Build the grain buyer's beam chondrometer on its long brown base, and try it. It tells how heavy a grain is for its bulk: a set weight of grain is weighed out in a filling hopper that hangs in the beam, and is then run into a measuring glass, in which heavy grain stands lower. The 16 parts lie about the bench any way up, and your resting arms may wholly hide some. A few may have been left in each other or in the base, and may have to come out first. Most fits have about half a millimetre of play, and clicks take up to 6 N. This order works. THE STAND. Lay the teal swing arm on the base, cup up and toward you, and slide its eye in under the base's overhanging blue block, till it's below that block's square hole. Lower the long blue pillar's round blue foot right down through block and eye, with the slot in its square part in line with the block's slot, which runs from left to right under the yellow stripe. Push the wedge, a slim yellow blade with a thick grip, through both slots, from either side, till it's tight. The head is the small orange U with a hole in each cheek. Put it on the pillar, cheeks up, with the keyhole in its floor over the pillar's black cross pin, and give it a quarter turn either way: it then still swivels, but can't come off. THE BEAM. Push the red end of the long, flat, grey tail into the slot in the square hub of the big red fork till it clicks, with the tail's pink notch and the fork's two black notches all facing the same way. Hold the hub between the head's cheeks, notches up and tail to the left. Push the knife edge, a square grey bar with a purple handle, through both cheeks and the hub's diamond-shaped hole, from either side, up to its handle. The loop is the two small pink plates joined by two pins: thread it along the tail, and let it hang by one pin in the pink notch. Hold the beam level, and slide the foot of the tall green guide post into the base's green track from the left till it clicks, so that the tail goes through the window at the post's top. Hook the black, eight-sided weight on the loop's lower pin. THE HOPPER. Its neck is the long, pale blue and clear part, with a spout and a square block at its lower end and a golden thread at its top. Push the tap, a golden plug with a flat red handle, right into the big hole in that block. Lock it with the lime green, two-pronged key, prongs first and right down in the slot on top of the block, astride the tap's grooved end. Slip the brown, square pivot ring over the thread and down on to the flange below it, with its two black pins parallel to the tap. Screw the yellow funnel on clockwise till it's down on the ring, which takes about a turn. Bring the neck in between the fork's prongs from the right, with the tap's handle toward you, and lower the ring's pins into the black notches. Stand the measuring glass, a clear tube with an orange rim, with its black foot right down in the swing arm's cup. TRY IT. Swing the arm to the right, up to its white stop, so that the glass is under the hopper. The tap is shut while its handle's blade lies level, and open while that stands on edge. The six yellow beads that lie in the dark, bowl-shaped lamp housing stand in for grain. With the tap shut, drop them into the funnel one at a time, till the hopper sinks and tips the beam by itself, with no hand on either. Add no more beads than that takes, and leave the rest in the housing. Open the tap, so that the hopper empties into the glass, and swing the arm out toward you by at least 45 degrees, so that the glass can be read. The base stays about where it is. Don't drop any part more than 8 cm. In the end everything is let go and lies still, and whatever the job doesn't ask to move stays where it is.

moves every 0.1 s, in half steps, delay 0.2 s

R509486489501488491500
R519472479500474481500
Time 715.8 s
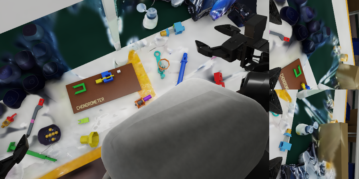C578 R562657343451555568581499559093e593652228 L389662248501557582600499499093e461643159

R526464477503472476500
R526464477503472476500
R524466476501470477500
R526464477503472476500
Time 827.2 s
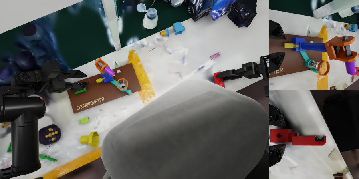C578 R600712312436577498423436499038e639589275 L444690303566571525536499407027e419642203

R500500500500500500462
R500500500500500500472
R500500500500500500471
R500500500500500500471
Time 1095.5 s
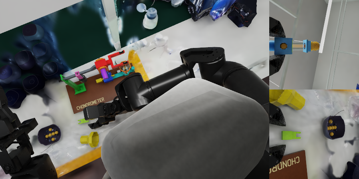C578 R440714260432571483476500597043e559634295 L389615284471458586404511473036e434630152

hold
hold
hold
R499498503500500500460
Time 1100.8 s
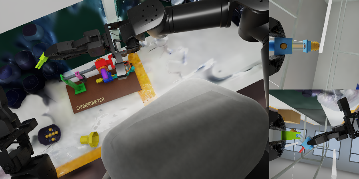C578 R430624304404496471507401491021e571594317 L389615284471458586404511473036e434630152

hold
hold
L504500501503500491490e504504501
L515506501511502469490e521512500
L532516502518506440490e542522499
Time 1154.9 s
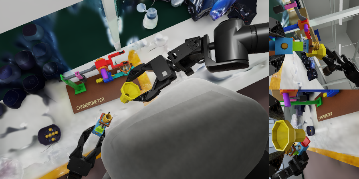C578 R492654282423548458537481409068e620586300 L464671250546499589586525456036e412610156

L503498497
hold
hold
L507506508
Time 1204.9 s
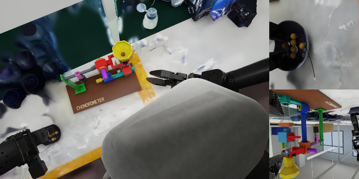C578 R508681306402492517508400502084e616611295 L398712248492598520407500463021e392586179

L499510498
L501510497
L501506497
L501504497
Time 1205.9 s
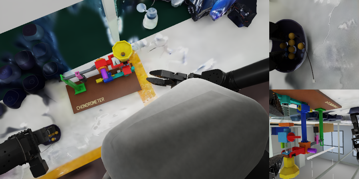C578 R508681306402492517508400502084e616611295 L397714248492598520407500463021e392587181

L501500502500500500486
L500500500500500500486
hold
hold
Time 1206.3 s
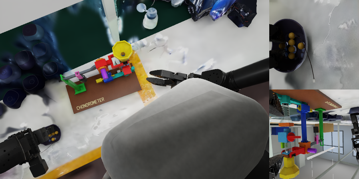C578 R508681306402492517508400502084e616611295 L397714248492598519407500463014e392586180

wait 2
L503468495e505482482
L507412483e515452449
L504396486e521446441
L499442498e512470467
L499484503
hold
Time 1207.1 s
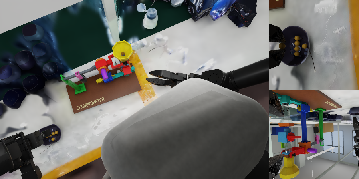C578 R508681306402492517508400502084e616611295 L399702245493598518407500463014e394580173

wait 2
L518480536508506498490e497504505
L572426626524522488490e489514525
L645342716543548478490e481522552
L604376656533536485490e485514538
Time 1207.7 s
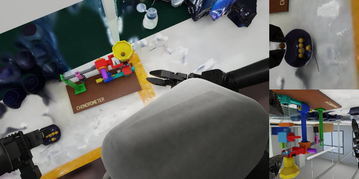C578 R508681306402492517508400502084e616611295 L402697250495597523406503466014e394580174

L630332643539546490490e486508549
L700256633548576491490e481502573
L645310599541556495490e486500555
L627328537537556505490e491488551
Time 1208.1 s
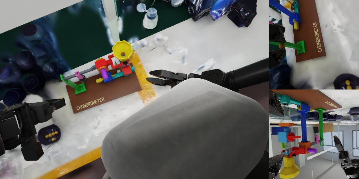C578 R508681306402492517508400502084e616611295 L432664282520588544402520503014e391582183

L656314490536574514490e491478564
L645322473540572519490e493470565
L577400471527544519490e498476539
L527462487511518509490e500490515
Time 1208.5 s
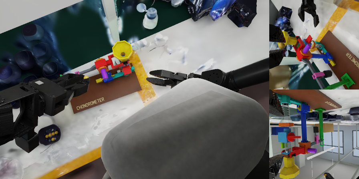C578 R508681306402492517508400502084e616611295 L460631289539577551413513547014e389581194

L506490498
hold
hold
hold
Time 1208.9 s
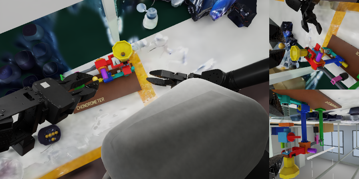C578 R508681306402492517508400502084e616611295 L469618285543575551423501564014e389578199

L504502511e499502511
L511512541501500497490e500508540
L520530576e501520575
L535554596e509532606
L550576604e519542620
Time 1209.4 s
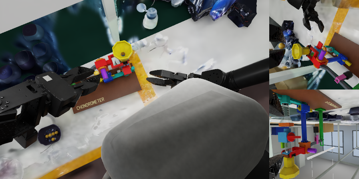C578 R508681306402492517508400502084e616611295 L470619291543574552423499564014e389579205

L561592598e531550618
L566594582e537550604
L560582556e537544583
L539556531496500501490e527530550
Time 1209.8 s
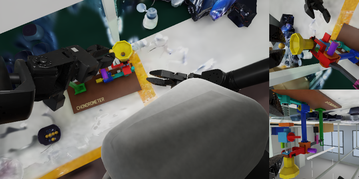C578 R508681306402492517508400502084e616611295 L480634313543573553423499564014e393586227

L518526511e514512523
L505508503
hold
hold
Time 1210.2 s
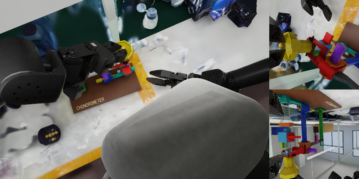C578 R508681306402492517508400502084e616611295 L486643319543574552423500564014e397592237

hold
L500502500500500500514
L500500500500500500507
L500500500500500500505
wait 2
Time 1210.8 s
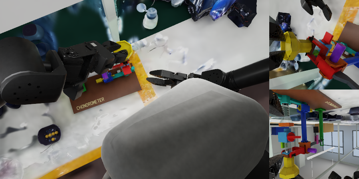C578 R508681306402492517508400502084e616611295 L486643319543574552423500564020e397592237

hold
hold
hold
hold
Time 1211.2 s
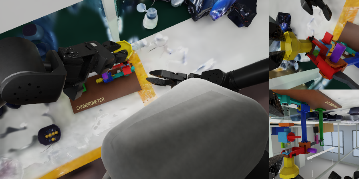C578 R508681306402492517508400502084e616611295 L486643319543574552423500564020e397591236

hold
L493484490e495490491
L476448464e481470466
L460406435502498499500e467450437
L455390418e466442419
L462404415e474450420
L475438441503502503500e484468444
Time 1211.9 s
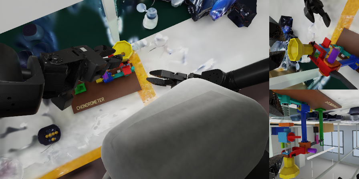C578 R508681306402492517508400502084e616611295 L482631308544575550423502563020e393586229

L486472477e495486477
L497492497
hold
hold
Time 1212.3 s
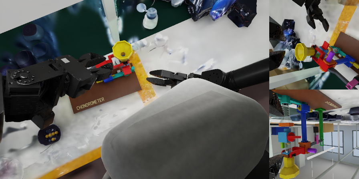C578 R508681306402492517508400502084e616611295 L478621299543574551423501564020e390580219

hold
L496502499499496498500e498502492
L484510501490482488500e495508477
L461522508479462475500e492514454
L429538514468442466500e491518433
L391558514458426461500e492518416
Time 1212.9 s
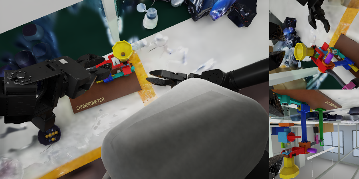C578 R508681306402492517508400502084e616611295 L476621299543574552418509556020e390581215

L355582506451410459500e498514402
L318608483444396461500e503506392
L293632442435388466500e513496389
L282646395430386470500e520486391
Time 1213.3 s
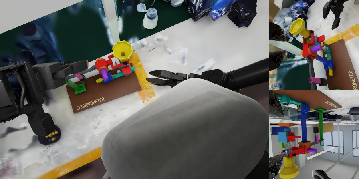C578 R508681306402492517508400502084e616611295 L452633301536578552410544496020e389583198

L291646346429388474500e528476397
L316632307428394479500e531468406
L356606292433406481500e532464423
L396578305443422485500e531466440
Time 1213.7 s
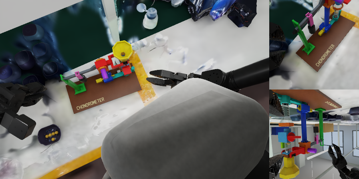C578 R508681306402492517508400502084e616611295 L415657283521592534450540423020e392581179

L432550341456442489500e524472457
L465526402475466493500e517482474
L487510458489486499500e507492489
L496502489
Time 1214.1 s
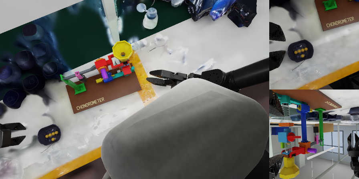C578 R508681306402492517508400502084e616611295 L391674244520598505508503400020e398574166

hold
hold
hold
L505532503e493508511
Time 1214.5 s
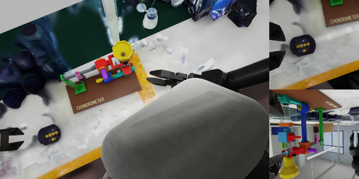C578 R508681306402492517508400502084e616611295 L390675241520598503512500401020e398574166

L519598507e478528536
L536650501e470544556
L538630488e475540548
L521564487e489520525
L504516494
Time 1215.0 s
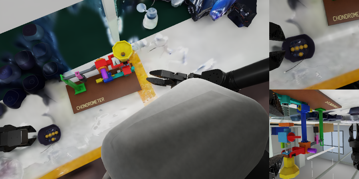C578 R508681306402492517508400502084e616611295 L394695242520598504513501401020e395578171

hold
hold
hold
hold
